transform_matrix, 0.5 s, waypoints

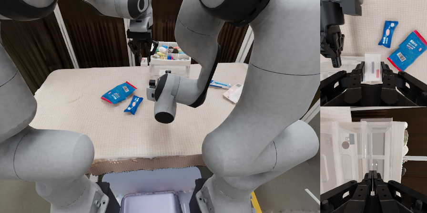R 528 -89 163, 98 -12 -14, 14 -2 99, 1. L 519 26 267, 0 0 -100, 12 99 0, 28. Camera -208 -22 695, 70 -2 -72, -4 -100 0
right matrix: 0.121 0.137 0.983 0.528 0.993 -0.019 -0.119 -0.089 0.002 0.990 -0.139 0.163; gripper: 0.001
left matrix: -0.993 0.119 0.000 0.519 0.119 0.993 0.001 0.026 0.000 0.001 -1.000 0.267; gripper: 0.028

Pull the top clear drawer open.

right matrix: 0.123 0.142 0.982 0.494 0.992 -0.019 -0.122 -0.085 0.002 0.990 -0.144 0.159; gripper: 0.000
left matrix: -0.993 0.119 0.000 0.519 0.119 0.993 -0.001 0.026 0.000 -0.001 -1.000 0.267; gripper: 0.000
